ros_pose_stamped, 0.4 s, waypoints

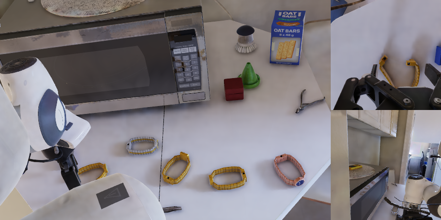R 368 225 26, 1 0 -100, 86 52 1, 88. Camera -101 -184 691, 71 23 -66, 17 -97 -15
pose: {position: {x: 0.3684, y: 0.2250, z: 0.0262}, orientation: {x: 0.491, y: 0.871, z: 0.003, w: 0.002}}
gripper: {position: 0.0876}

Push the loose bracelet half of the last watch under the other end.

pose: {position: {x: 0.3688, y: 0.2249, z: 0.0143}, orientation: {x: 0.491, y: 0.871, z: 0.003, w: 0.003}}
gripper: {position: 0.0875}
